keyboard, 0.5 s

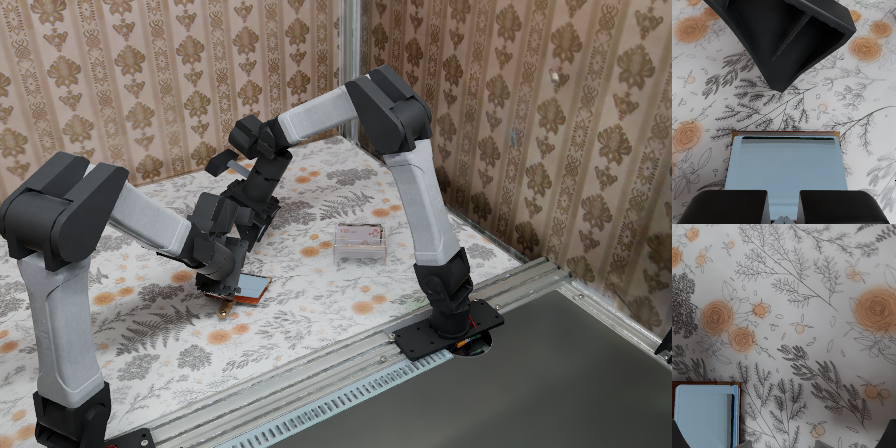R -161 717 1027, -48 87 -7, 24 21 95, 50. L -192 748 896, 16 73 66, 97 0 -24, 0. Camera 762, 0 55 84, 100 0 0

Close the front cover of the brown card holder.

R> r1 x1
